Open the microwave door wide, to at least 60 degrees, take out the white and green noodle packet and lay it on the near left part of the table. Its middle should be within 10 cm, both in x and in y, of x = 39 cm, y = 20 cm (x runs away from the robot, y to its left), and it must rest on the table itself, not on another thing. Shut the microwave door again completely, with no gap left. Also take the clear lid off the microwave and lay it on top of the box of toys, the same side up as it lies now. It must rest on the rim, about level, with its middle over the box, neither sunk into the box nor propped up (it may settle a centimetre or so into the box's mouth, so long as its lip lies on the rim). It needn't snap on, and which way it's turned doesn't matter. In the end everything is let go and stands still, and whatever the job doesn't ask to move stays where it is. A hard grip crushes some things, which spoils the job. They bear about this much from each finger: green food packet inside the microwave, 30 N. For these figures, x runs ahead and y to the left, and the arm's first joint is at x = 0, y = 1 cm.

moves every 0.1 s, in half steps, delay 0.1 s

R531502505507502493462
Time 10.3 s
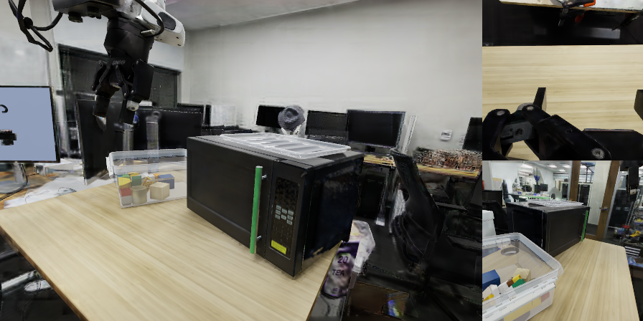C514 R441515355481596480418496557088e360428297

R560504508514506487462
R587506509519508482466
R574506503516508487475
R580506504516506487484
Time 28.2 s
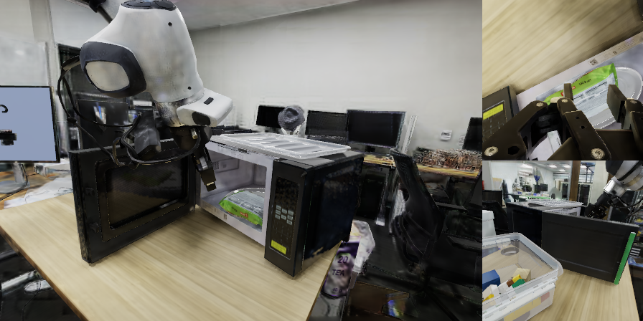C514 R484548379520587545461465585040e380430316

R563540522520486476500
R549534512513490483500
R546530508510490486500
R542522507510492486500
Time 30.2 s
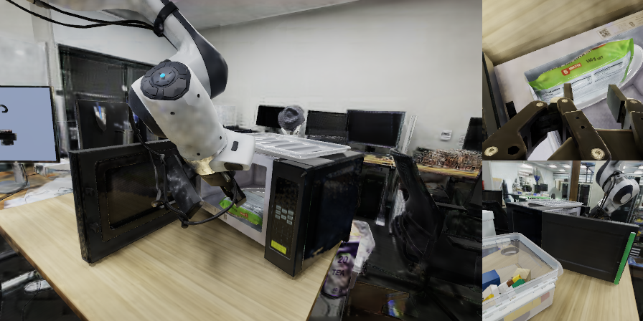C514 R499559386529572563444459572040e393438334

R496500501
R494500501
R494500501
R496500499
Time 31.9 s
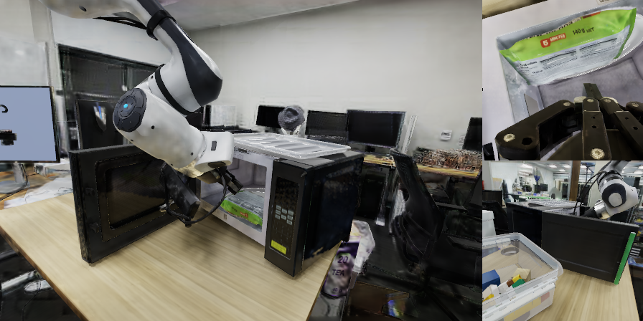C514 R502556399552555566438471573000e392440339

R570534575496506464500
R580540575497502470500
R569536557498500478500
R569542557498500486500
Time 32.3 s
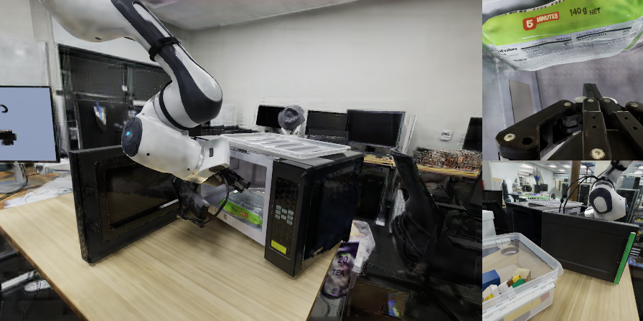C514 R509558409564544563437482576000e393446348

R570546561498500490500
R568544561499498492500
R568548561497498496500
R563552556496498501500
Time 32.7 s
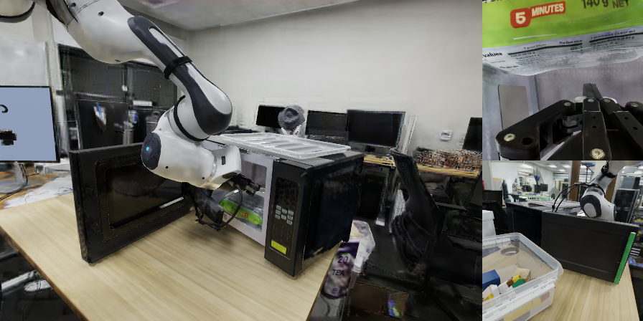C514 R515562415566541563437485576000e397454355

R550546544
R536540530
R522532519497502505500
R505524507495502507500
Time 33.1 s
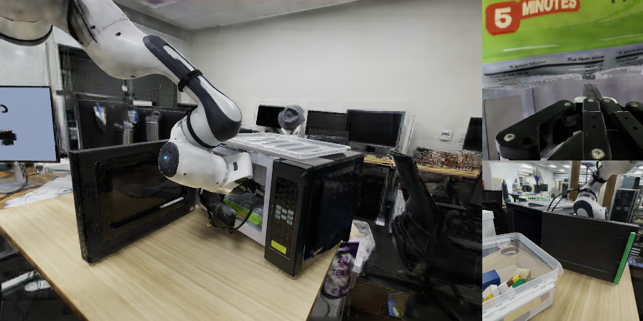C514 R522566421566540564435486575000e400462361

R496518499495502507500
R484516493485498509500
R478514488479496510500
R474512488475494510500
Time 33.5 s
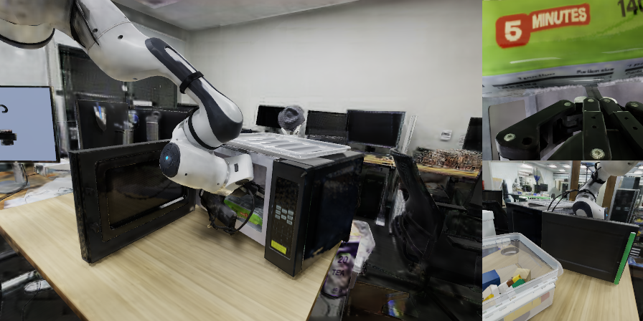C514 R522568419566542562436487576000e400462361

R477506496481494509500
R475506496483494509500
R473508497485494507500e483494505
R472510493483494507500e481494505
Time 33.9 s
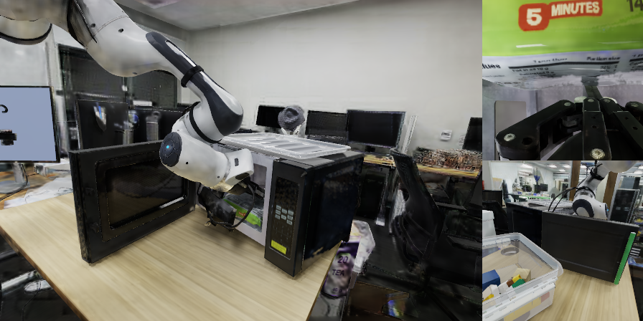C514 R521568418564548560435492575000e400461360

R470510491483494507500
R467510487483494507500
R472508489487496506500
R476508490489496506500
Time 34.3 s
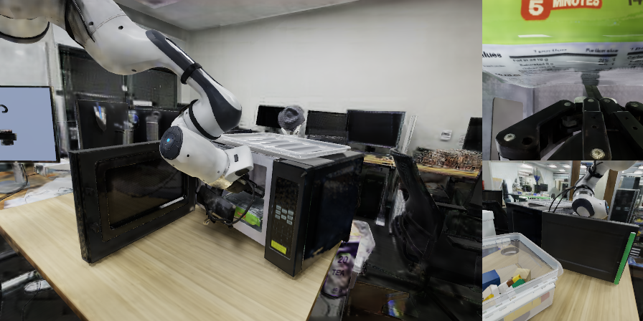C514 R519568417562552559433496574000e399460360

R480508491491498506500
R483508493493498505500
R483508495493498505500
R483508495495498505500
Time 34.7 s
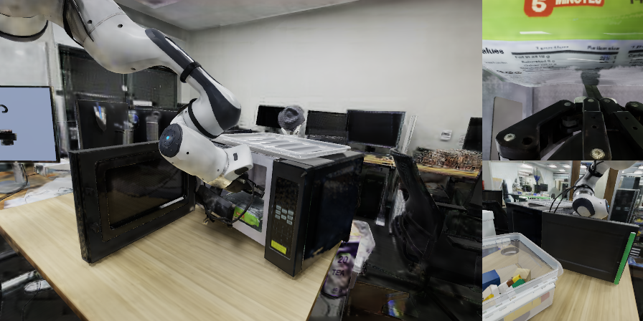C514 R519568417561553559432497573000e398460360

R483508495495500505500
R487508496
R491508495
R497506496
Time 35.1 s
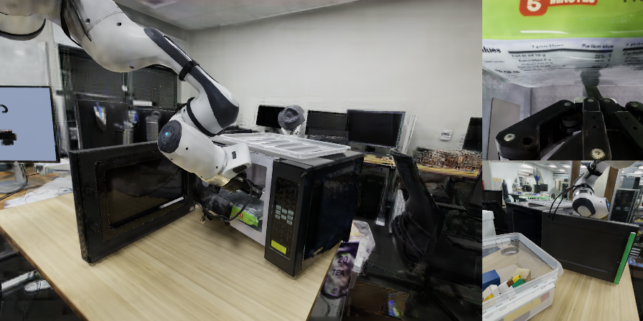C514 R517568416560556558432497573000e397459360

R499506496
R501506496
R501506496
R501506496
R502504498
R502504498
R502504498
R502504498
R502504498
R502504498
R502504498
R502504498
R502504498
R502504498
R497504494
R492504491
R490502488
R490502488
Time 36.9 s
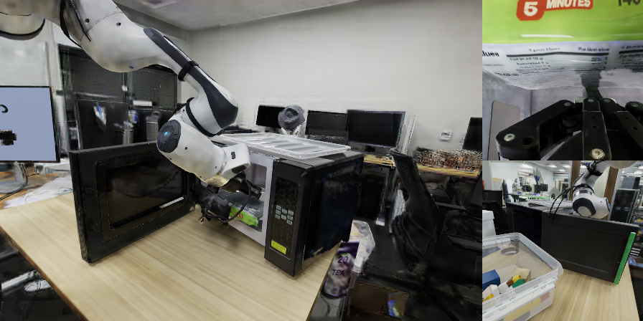C514 R516569416559556557432497573000e397459360

R490502490
R491502493
R491502497
R491502497
